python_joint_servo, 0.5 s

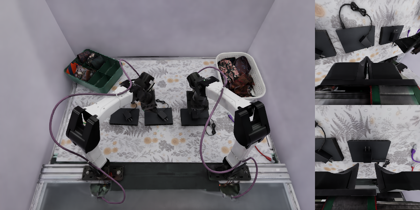R joints 25 99 76 -55 5 24, 298 -163 88, 22 1 -98, 1 -100 0, 52. L joints -34 97 77 -45 12 -40, 281 45 127, 23 -40 -88, 0 -91 42, 0. Camera -188 19 950, 52 2 -85, 0 -100 -2
right.servo_j([0.440, 1.733, 1.322, -0.958, 0.083, 0.424])
right.gripper.move(0.052)
left.servo_j([-0.601, 1.692, 1.344, -0.786, 0.204, -0.692])
left.gripper.move(0.000)

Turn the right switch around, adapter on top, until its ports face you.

right.servo_j([0.440, 1.733, 1.322, -0.958, 0.092, 0.424])
right.gripper.move(0.048)
